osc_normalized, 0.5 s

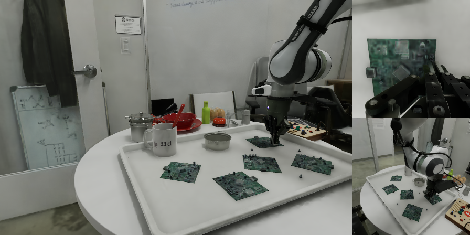R 570 -157 26, 0 0 -100, -96 29 0, 1. Camera 129 497 305, 84 -47 -25, -49 -87 -2

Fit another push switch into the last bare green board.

[-0.034, 0.009, 0.117, 0.004, 0.001, 0.001, 0.60]
